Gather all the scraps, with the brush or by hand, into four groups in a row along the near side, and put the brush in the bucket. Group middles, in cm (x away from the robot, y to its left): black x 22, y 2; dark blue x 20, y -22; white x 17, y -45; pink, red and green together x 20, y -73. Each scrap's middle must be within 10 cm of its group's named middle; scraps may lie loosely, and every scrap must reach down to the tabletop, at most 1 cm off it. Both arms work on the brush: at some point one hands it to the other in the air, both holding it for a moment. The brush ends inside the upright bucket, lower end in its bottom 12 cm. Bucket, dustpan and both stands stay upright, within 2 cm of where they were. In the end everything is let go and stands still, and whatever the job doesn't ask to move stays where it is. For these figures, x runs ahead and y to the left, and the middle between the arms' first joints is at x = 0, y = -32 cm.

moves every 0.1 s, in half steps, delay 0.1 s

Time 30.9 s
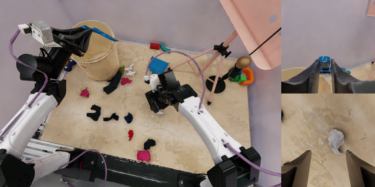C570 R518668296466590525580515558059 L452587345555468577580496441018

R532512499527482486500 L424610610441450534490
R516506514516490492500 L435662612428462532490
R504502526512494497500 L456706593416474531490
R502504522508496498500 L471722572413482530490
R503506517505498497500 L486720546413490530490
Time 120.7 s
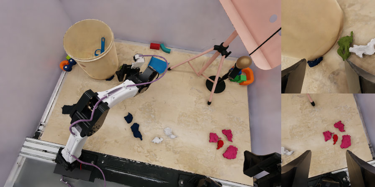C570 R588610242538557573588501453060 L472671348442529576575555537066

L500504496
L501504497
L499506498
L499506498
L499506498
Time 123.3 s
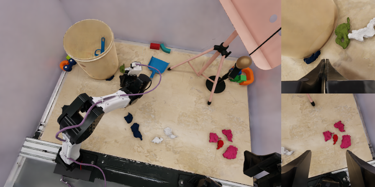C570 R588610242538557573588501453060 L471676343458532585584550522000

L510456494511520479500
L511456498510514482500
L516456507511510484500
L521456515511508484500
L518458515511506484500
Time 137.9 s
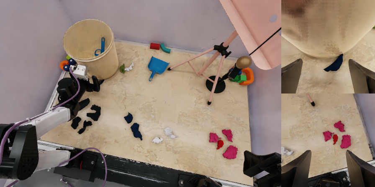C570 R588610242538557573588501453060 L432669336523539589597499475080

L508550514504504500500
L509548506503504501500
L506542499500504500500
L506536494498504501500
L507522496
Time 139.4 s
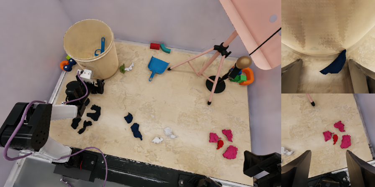C570 R588610242538557573588501453060 L434682337525541588596499473080

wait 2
L499502498499500498460
L499502498499500498460
L499502498500498500460
L497502499500498500479
L497502499500498500484
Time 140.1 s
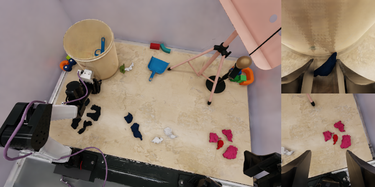C570 R588610242538557573588501453060 L434682337526541588596498473034

L496502500500498500490
L496502500500498500491
L496502500498498501492
L496502500497498499492
L489500486500500500490
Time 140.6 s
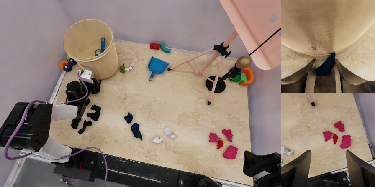C570 R588610242538557573588501453060 L434682337526540588596498473030

L481498472
L475500459
L467502454496500500490
L475500466
L486502481
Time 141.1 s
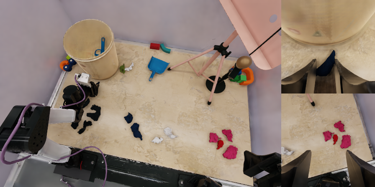C570 R588610242538557573588501453060 L431682332525539588596498473029

L496500490
L498500492
L498500492
L498500492
L498500492
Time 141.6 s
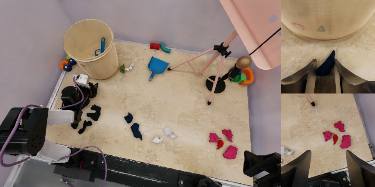C570 R588610242538557573588501453060 L430682331525540588596498473029

L499500494
L501500497
hold
hold
hold
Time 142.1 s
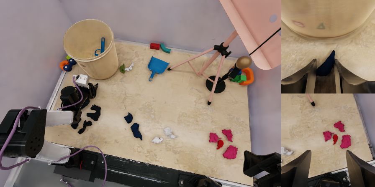C570 R588610242538557573588501453060 L430682330526541587596498473029

L501498486493498500490
L504498472484496500490
L510476454481494500490
L515454448482492502490
L531436432492488502490
L547432412498486504490
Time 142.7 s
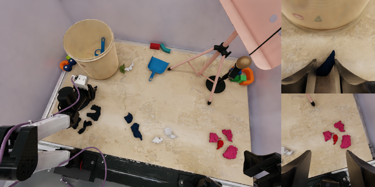C570 R588610242538557573588501453060 L432674323524546585596498474028

L559462386498482504490
L559484377498478504490
L555500379499478503490
L551502384501476502490
L553492395506478499490
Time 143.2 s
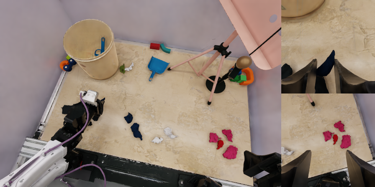C570 R588610242538557573588501453060 L449667300527545585595501469028

L556484405509478495490
L558482415509480488490
L561478423508482483490
L559482436508484483490
L563486443507488484490
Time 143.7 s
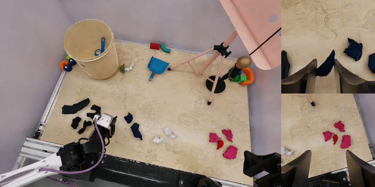C570 R588610242538557573588501453060 L466667277535543583592500461028

L564502459506490480490
L566512469508492474490
L549518489508490474490
L538516498509490473490
L518518506508488479490
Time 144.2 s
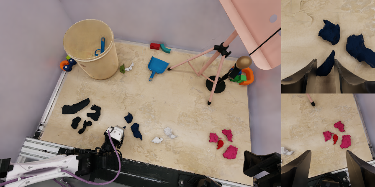C570 R588610242538557573588501453060 L475677267537545581590502457028

L510518508508490483490
L505510509509490488490
L502506508508490490490
L502496508506492491490
L500496504506492494490
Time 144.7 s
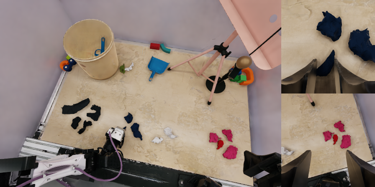C570 R588610242538557573588501453060 L475682267536543583591501459028

L499496503504494495490
L500496504505494497490
L499496505505494497490
L500496504505494497490
L499496503505494497490
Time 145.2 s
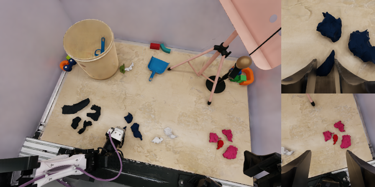C570 R588610242538557573588501453060 L475682268536542583592501460028

L499496503503496498490
L499496503
L499496503
hold
hold
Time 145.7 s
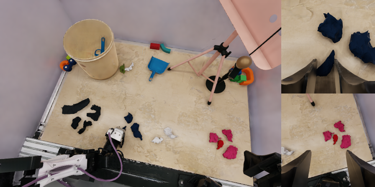C570 R588610242538557573588501453060 L475682268535541584592501461028

hold
hold
L500498500500500500521
L498498501500500500521
L489492502499500510517
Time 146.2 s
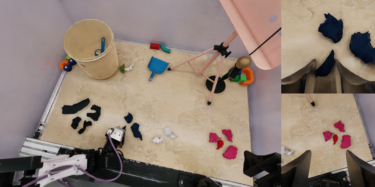C570 R588610242538557573588501453060 L475682268535540585592501461038

L480488503499502517500
L495458508495512519500
L516432514493522519500
L538420543486538520500
L551424560482552525500
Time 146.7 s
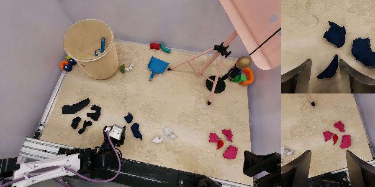C570 R588610242538557573588501453060 L474674270535542584592502460047

L540460588481554535500
L539484598481558538500
L528508612476556545500
L519518622473554552500
L517512631473552552500
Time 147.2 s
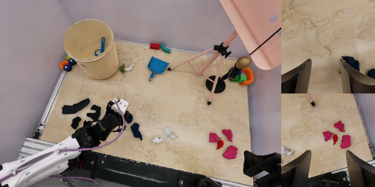C570 R588610242538557573588501453060 L475668294536559573585513448047

L511508634473550552500
L511502634475548551500
L508502636477546551500
L512502635480544548500
L514504637482540544500
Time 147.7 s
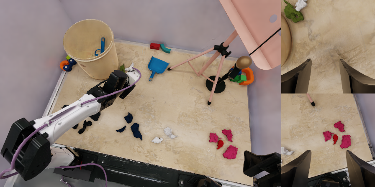C570 R588610242538557573588501453060 L476669325524577559568529433047

L515510636486534534500
L515514636491528527500
L516512610496520516500
L518510590498516508500
L512502547497512502500
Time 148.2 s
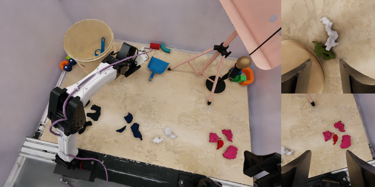C570 R588610242538557573588501453060 L479671354515583554554539426047

L511496522497510499500
L505494504496510498500
L507494503498510497500
L508492505500510496500
L509490506500508496500
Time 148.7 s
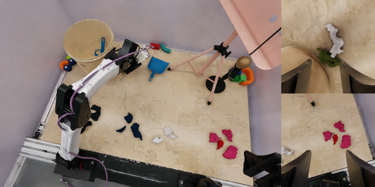C570 R588610242538557573588501453060 L480672358514583553552539424047

L509492506500508496500
L506492506500506496500
L505498504
L503504501
L502504499
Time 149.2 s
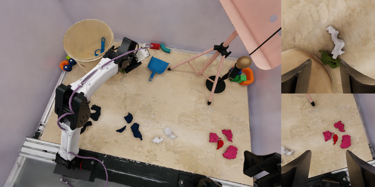C570 R588610242538557573588501453060 L480671359518583552550538422047

hold
hold
hold
L500502500500498500460
L500502500501498502460
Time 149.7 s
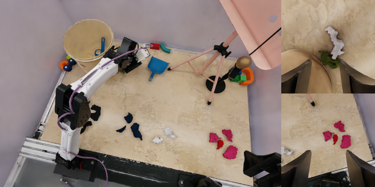C570 R588610242538557573588501453060 L480671359518583552550538422035

L500500500501498502466
L500500500500498500495
hold
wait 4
L504518518502500499500
L507540538503500498500
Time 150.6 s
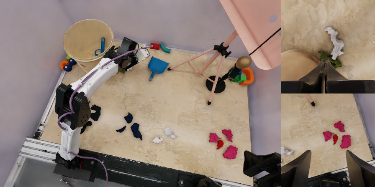C570 R588610242538557573588501453060 L481671359518583552550538422000

L504562545
L495574545
L489556535502500499500
L488530531
L497502525508502498500
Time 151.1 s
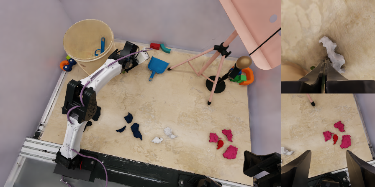C570 R588610242538557573588501453060 L480684363516585550551536422000

L500500500500500500500
L500500500
L505500497
L501500497
L500496500503502498500
L501492502507502496500
L507490493507502496500
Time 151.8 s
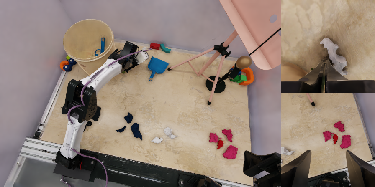C570 R588610242538557573588501453060 L480685364516585550551537422000

L515488482507500496500
L521488469
L529488459
L535490450
L538490447499504498500
